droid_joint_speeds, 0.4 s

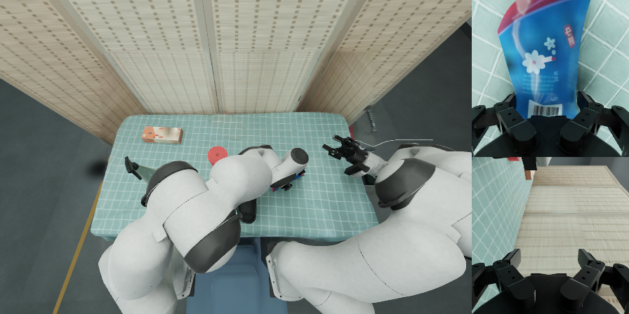R joints -37 33 -14 -116 82 77 75, 510 -456 197, 57 82 0, 0 0 100, 85. L joints -43 36 -10 -111 10 145 -41, 372 -243 17, -1 1 -100, -89 -45 1, 85. Camera 150 -21 876, 38 1 -92, 1 -100 -1

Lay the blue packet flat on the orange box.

[0.00, 0.00, 0.00, 0.00, 0.00, 0.00, 0.00, 0.00, 0.00, -0.01, 0.00, -0.02, 0.00, 0.01, -0.01, 0.00]
